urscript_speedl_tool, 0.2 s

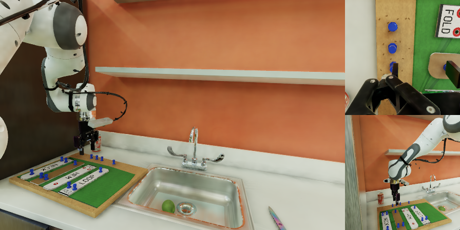R -423 345 831, 1 100 0, -28 0 -96, 67. Camera 532, 1 16 99, 100 -5 0

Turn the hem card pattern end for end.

speedl(in_tool([0.015, 0.074, 0.000, -0.02, 0.00, -0.71]), a=5)
rq_move(50)
